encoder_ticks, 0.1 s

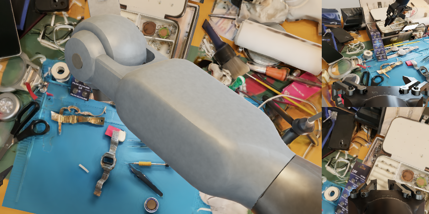R joints 30 91 -76 66 135 -32 46, 607 182 114, 42 22 -88, 47 -88 0, 24. L joints 108 -79 -73 -135 -14 34 45, 306 324 124, 79 -24 -57, -29 -96 0, 103. Camera 355 0 770, 21 7 -98, 34 -94 0
2387,3084,1183,2804,3588,1680,2571,24,3278,1146,1221,508,1892,2437,2560,103

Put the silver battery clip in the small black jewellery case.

2410,3070,1197,2837,3614,1677,2598,23,3278,1146,1221,508,1892,2437,2560,103
